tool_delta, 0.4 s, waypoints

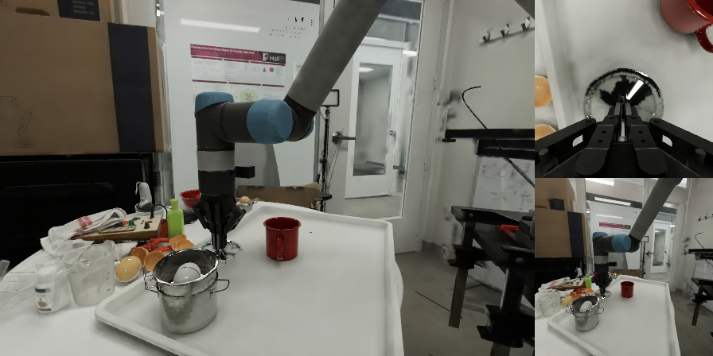R -103 233 530, 0 100 -1, 88 -1 -47, 3. Camera 309, 0 18 98, 100 0 0

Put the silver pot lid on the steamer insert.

R482506429501503484497
